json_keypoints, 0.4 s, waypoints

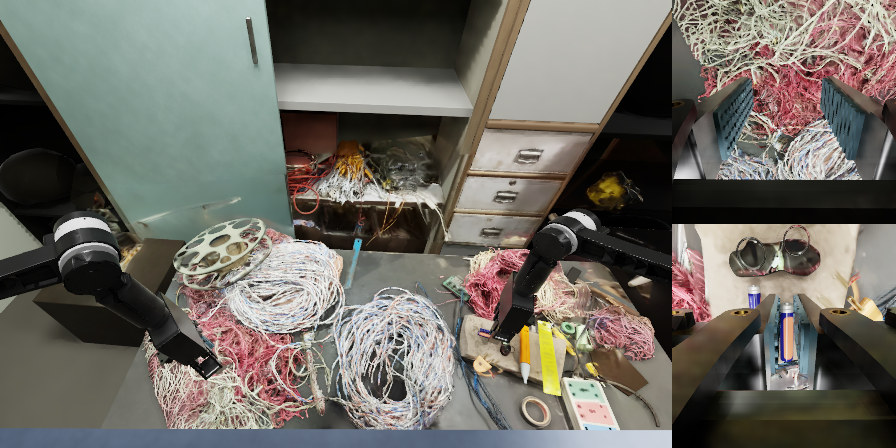R 479 -400 73, 0 -7 -100, -93 37 -2, 9. L 380 250 178, 12 -13 -99, 77 64 1, 49. Base. Camera 107 -1 836, 71 0 -70, 0 -100 0
{"right": {"points": [478.9, -391.9, 192.3, 492.2, -405.1, 72.9, 465.4, -394.5, 72.2]}, "left": {"points": [366.1, 265.2, 296.3, 406.3, 271.9, 178.3, 353.7, 228.0, 177.8]}, "base": [0.0, 0.0, 0.000]}

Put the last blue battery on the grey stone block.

{"right": {"points": [480.6, -390.1, 179.5, 489.2, -402.2, 60.0, 470.6, -394.8, 59.6]}, "left": {"points": [366.1, 265.9, 296.2, 406.6, 272.3, 178.2, 353.4, 227.4, 178.0]}}
